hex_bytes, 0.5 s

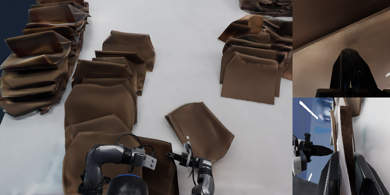R 130 938 196, -95 4 31, 10 98 17, 14. L -33 922 156, -9 100 0, -28 -2 -96, 0. Camera 1028, 2 87 49, 100 -2 0

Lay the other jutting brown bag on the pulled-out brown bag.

8257F47AC7FC85D80AFFF8008027F18027FF802FFF
